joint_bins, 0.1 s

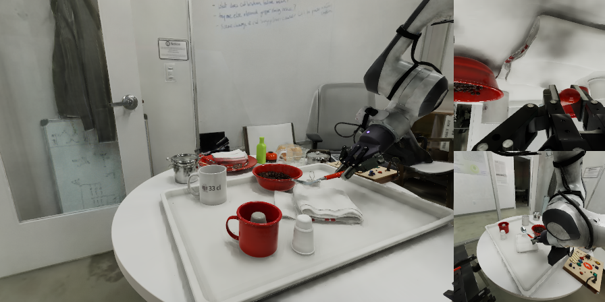R joints -41 33 14 -119 49 122 -143, 514 -81 95, 14 76 -64, -98 20 2, 16. Camera 134 490 327, 85 -46 -26, -48 -88 -2

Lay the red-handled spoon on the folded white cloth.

128 131 128 130 128 128 125 0
